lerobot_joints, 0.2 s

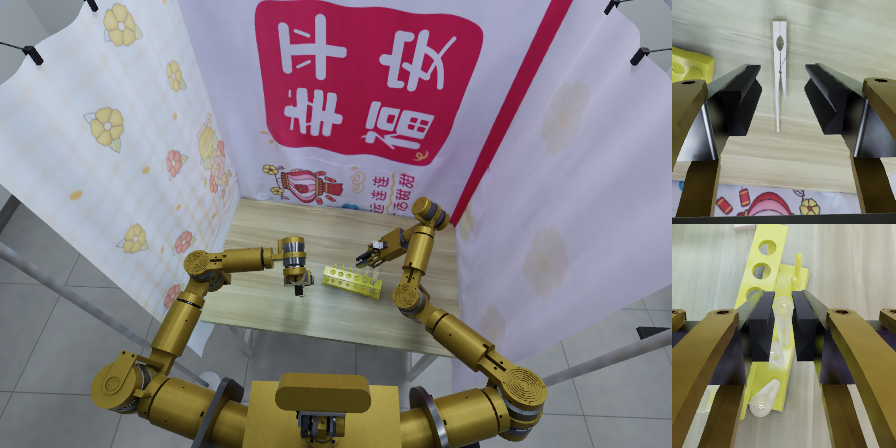R joints -23 113 147 -66 154 -109 83, 523 -109 154, 1 59 -81, 100 -4 -1, 13. L joints -4 89 0 -70 106 -93 -91, 452 116 104, 33 5 -94, -14 99 0, 33. Camera -109 -7 1358, 55 0 -83, 3 -100 2
{"right_j1.pos": -23.0, "right_j2.pos": 113.5, "right_j3.pos": 147.1, "right_j4.pos": -66.0, "right_j5.pos": 154.0, "right_j6.pos": -108.5, "right_j7.pos": 83.0, "right_grip.pos": 14, "left_j1.pos": -3.7, "left_j2.pos": 88.6, "left_j3.pos": 0.5, "left_j4.pos": -70.0, "left_j5.pos": 106.2, "left_j6.pos": -93.1, "left_j7.pos": -91.1, "left_grip.pos": 37}

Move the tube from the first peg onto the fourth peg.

{"right_j1.pos": -23.1, "right_j2.pos": 113.6, "right_j3.pos": 147.1, "right_j4.pos": -66.4, "right_j5.pos": 154.0, "right_j6.pos": -108.5, "right_j7.pos": 83.0, "right_grip.pos": 28, "left_j1.pos": -3.7, "left_j2.pos": 88.6, "left_j3.pos": 0.5, "left_j4.pos": -70.0, "left_j5.pos": 106.2, "left_j6.pos": -93.1, "left_j7.pos": -91.1, "left_grip.pos": 39}
